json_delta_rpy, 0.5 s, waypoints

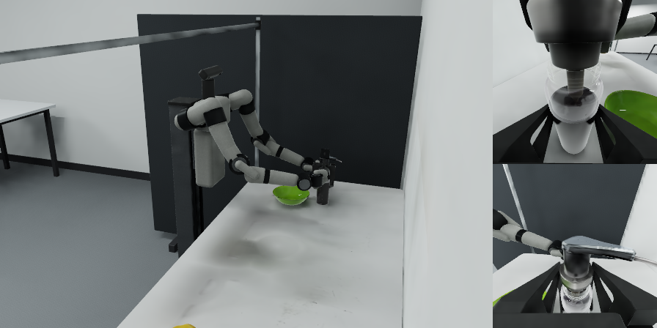R 559 123 193, -15 99 -1, 99 15 0, 52. L 561 123 92, 21 -97 -10, -98 -21 0, 58. Base. Camera 888 -1790 898, -33 88 -34, 94 35 0

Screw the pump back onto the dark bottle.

{"right": {"position": {"x": -1.0, "y": -0.2, "z": -12.4}, "rotation": {"roll": 0.7, "pitch": 0.1, "yaw": -0.2}, "grip": 0.13}, "left": {"position": {"x": -0.1, "y": -0.1, "z": 0.0}, "rotation": {"roll": 0.0, "pitch": 0.2, "yaw": 0.2}, "grip": 0.19}, "base": {"forward": -0.1, "left": -0.1, "turn_left": -0.1}}
